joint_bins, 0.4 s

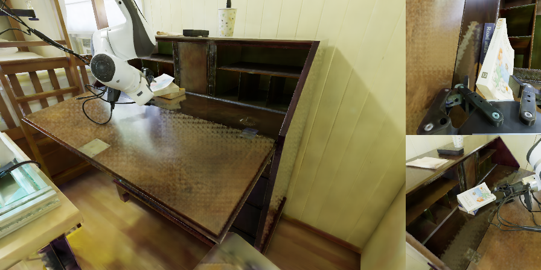R joints -13 19 -3 -142 131 128 -72, 561 -31 46, 81 40 -43, 41 15 90, 75. Camera -9 -693 285, 72 50 -47, 57 -82 1

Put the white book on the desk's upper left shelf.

130 131 129 134 131 130 129 216
